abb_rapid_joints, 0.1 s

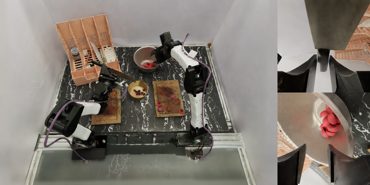R joints 17 129 115 -44 -5 78, 523 -102 127, 49 22 -84, -73 -43 -53, 41. L joints -27 84 21 65 -17 109, 378 207 228, 99 -16 4, 9 30 -95, 22. Camera -203 23 971, 48 -1 -88, -4 -100 -1
T_ROB_R: MoveAbsJ [17.0,128.6,114.7,-43.7,-4.5,78.1], vmax, fine, tool0;
T_ROB_R: g_MoveTo 41.3;
T_ROB_L: MoveAbsJ [-26.6,83.7,21.3,64.7,-17.1,108.8], vmax, fine, tool0;
T_ROB_L: g_MoveTo 21.6;

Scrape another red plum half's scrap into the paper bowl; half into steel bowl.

T_ROB_R: MoveAbsJ [16.1,129.7,116.5,-42.3,-5.2,77.6], vmax, fine, tool0;
T_ROB_R: g_MoveTo 42.2;
T_ROB_L: g_MoveTo 0.0;
